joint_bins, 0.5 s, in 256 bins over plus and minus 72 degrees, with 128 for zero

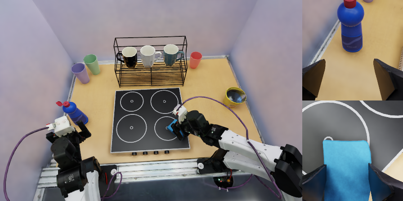R joints 43 53 21 -8 1 0, 192 -124 66, 55 51 -66, 68 -73 0, 66. L joints 16 3 29 -40 -5 -1, 166 371 202, 90 37 -23, 38 -93 1, 84. Camera -129 27 879, 52 -2 -85, -7 -100 -2

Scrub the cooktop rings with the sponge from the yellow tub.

128 149 139 139 128 128 73 128 128 128 128 128 128 255
